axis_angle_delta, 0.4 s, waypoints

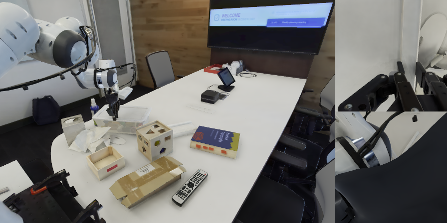R 632 366 120, -1 0 -100, -87 -50 1, 23. Camera 81 -492 647, 69 56 -45, 62 -78 -2

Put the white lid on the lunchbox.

position: -0.1 -0.1 -0.1; rotation: -0.96 -0.26 -0.07 0.1; gripper: 3.7
